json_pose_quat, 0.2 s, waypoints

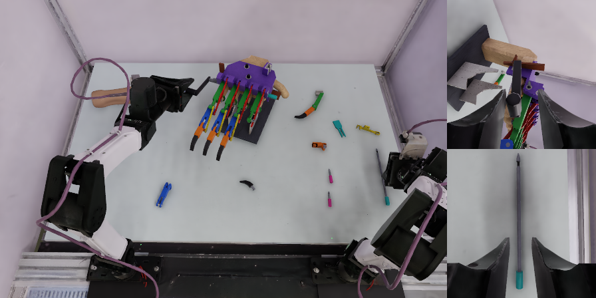R 272 -466 55, 71 -4 -71, -5 -100 1, 25. L 471 144 221, 89 -34 -31, 28 -11 95, 37. Camera -174 18 958, 51 2 -86, 2 -100 -1
{"right": {"position": [0.272, -0.466, 0.055], "rotation": [0.015, 0.923, -0.020, 0.383], "gripper": 0.025}, "left": {"position": [0.471, 0.144, 0.221], "rotation": [0.484, 0.665, 0.459, 0.336], "gripper": 0.037}}

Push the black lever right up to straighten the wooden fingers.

{"right": {"gripper": 0.026}, "left": {"position": [0.450, 0.152, 0.216], "rotation": [0.481, 0.671, 0.459, 0.329], "gripper": 0.036}}
